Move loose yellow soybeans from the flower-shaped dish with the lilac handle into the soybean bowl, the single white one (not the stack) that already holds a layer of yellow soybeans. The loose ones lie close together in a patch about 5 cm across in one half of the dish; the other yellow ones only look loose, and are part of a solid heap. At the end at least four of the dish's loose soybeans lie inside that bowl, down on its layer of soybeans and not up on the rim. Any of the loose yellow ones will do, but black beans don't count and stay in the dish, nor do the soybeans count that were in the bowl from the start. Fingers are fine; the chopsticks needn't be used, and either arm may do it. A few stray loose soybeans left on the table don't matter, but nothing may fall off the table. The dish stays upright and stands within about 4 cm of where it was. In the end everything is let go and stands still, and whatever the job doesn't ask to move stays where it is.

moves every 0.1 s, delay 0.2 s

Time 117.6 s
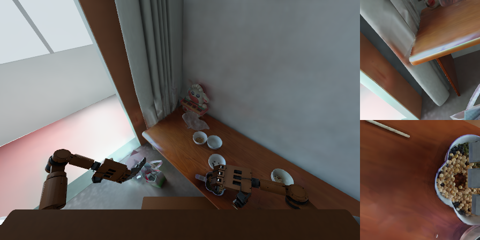C548 R573700289539587470517461409080e647626214 L402693338468526591594501533121e390641244 E500547

hold
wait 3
R502501499
R503502499
R504503499
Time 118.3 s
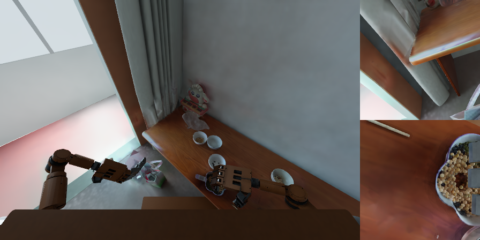C548 R573700289539587470517461409080e647626214 L402693338468526591594501533121e390641244 E500547

R504503499
R503503498
R503502499
R502501499
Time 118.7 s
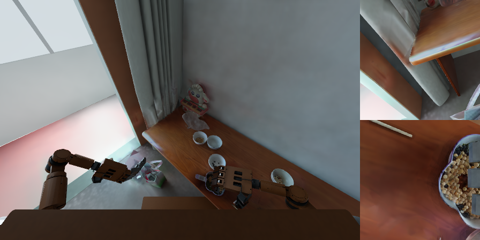C548 R574701289539587470517461410080e647626213 L402693338468526591594501533121e390641244 E500547

R501502500
R501503500
R501503500
R500502500
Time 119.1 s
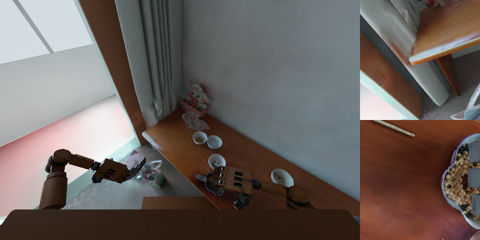C548 R575702288539587470517461410080e647626213 L402693338468526591594501533121e390641244 E500547

R500502500
R500503500
R500503500
R500502500
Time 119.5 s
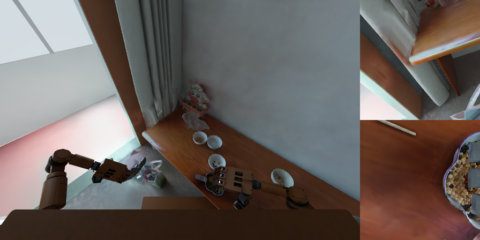C548 R575703288539587469517461410080e647626213 L402693338468526591594501533121e390641244 E500547

R500503500
R500503500
R500503500
hold
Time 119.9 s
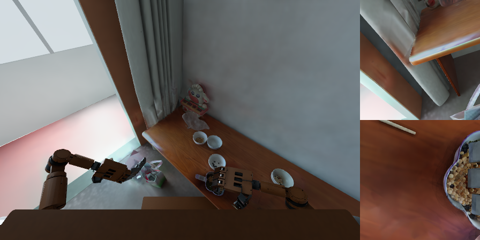C548 R575704288538587469517461410080e646626213 L402693338468526591594501533121e390641244 E500547

hold
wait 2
R500502500
R500505500
R500505500
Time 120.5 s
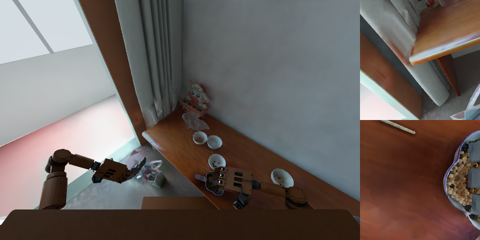C548 R575705289538587469517461410080e646626213 L402693338468526591594501533121e390641244 E500547

R500504500
R502503499
R504502498
R504501499
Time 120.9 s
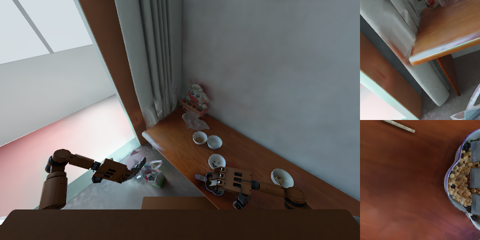C548 R575706289538587469517461410080e645627213 L402693338468526591594501533121e390641244 E500547

R504501499
R504501498
R504500498
R503500499
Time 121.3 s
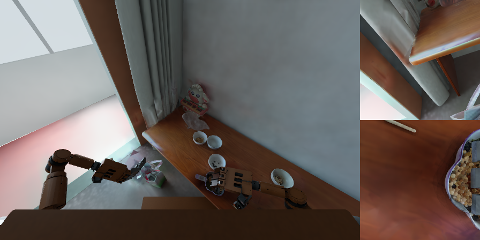C548 R576706288537588470517461409080e645627213 L402693338468526591594501533121e390641244 E500547

R503501499
R503501499
R503500498
R503500498
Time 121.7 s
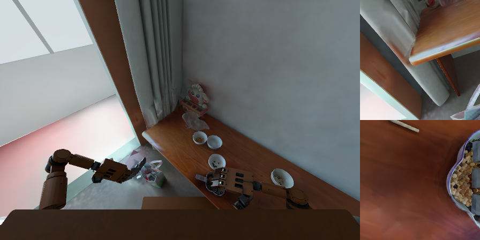C548 R577706288537588470517461409080e646626212 L402693338468526591594501533121e390641244 E500547

R503501499
R502501499
R503500499
R503500499
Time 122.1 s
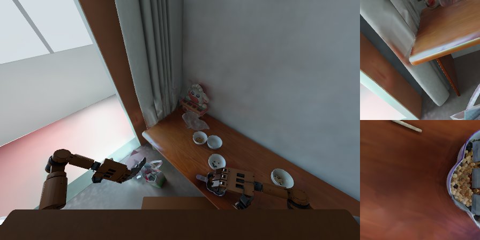C548 R578706288537588470517461409080e646626212 L402693338468526591594501533121e390641244 E500547

R503501499
R502501499
R501501499
R501503499
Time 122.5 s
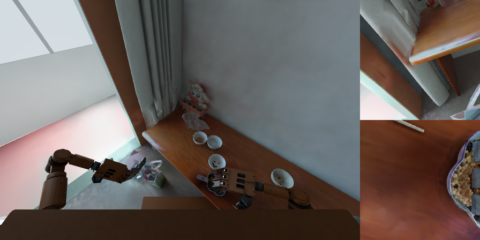C548 R579706287537588470517461409080e646626211 L402693338468526591594501533121e390641244 E500547

R501502500
hold
hold
hold
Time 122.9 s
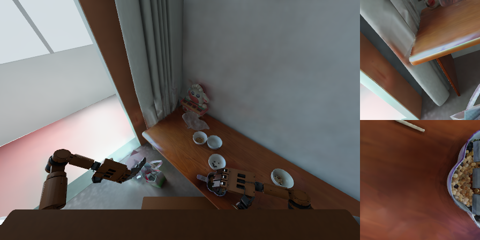C548 R579707287537588470517461409080e646626212 L402693338468526591594501533121e390641244 E500547

R498502500
R496503501
R495503502
R495504503
R494504503500500500491
R494504502500500500491
R495504502500500500496
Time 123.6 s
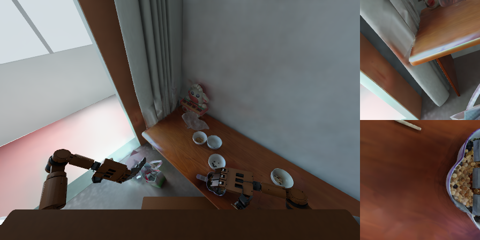C548 R576708288537588470517461409069e645627213 L402693338468526591594501533121e390641244 E500547

R496504503
R495504502
R494504502
R495505502500500499493
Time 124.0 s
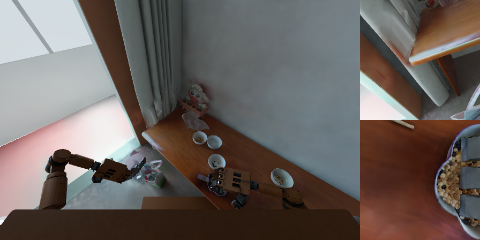C548 R575709290537588470517461409062e643629214 L402693338468526591594501533121e390641244 E500547

R495505502500500499493
R498504500500499500495
R500502499
hold
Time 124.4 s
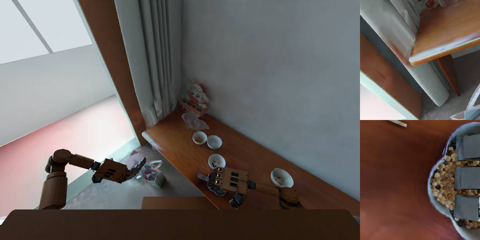C548 R572710290537588470518461409055e641630215 L402693338468526591594501533121e390641244 E500547

hold
hold
hold
hold
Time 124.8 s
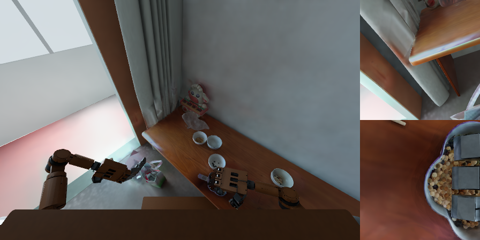C548 R572711290538588471518462409051e642630215 L402693338468526591594501533121e390641244 E500547

R500498500499501498500
R499495500498501496500
R500491500499500497500
R501488500
R501488500
R500488500
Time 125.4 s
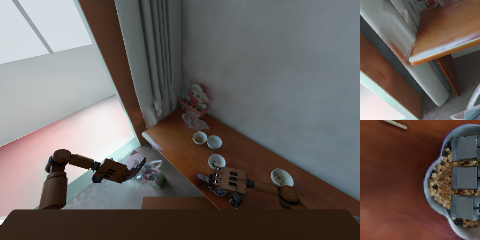C548 R572708290541586469516460410052e643629216 L402693338468526591594501533121e390641244 E500547

R499485501
R498482501
R492481503
R486480506
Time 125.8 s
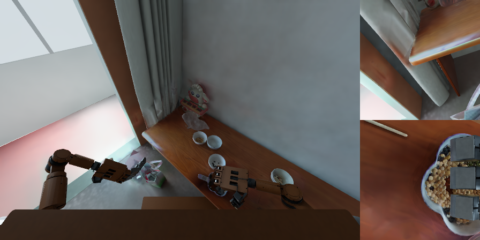C548 R571702289541586468516459410052e646627216 L402693338468526591594501533121e390641244 E500547

R486481507
R489484506
R495492503
R499498501
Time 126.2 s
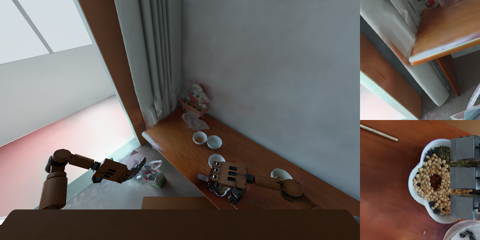C548 R566693292541586468516459410052e647627219 L402693338468526591594501533121e390641244 E500547

hold
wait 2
R497498505
R495497511500502501500
R494496513500503501500
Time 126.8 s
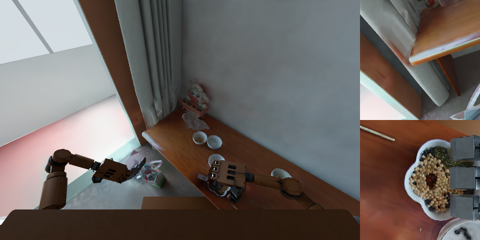C548 R566693293541586468516459410052e647628220 L402693338468526591594501533121e390641244 E500547

R493496512499503501500
R493496513499502501500
R494496514500502501500
R494497513500503501500
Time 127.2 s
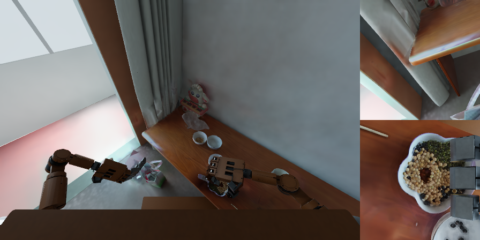C548 R563691299538586466513459410052e645629223 L402693338468526591594501533121e390641244 E500547

R494497512499503501500
R494496512499502501500
R494496513500502501500
R494497513500503501500
